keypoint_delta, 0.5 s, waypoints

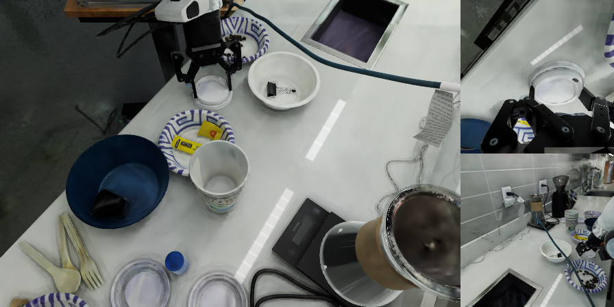R -38 525 425, 11 91 -40, 96 0 26, 75. Camera 540, 0 89 46, 100 0 0

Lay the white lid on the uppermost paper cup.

R504331467513500504484500496
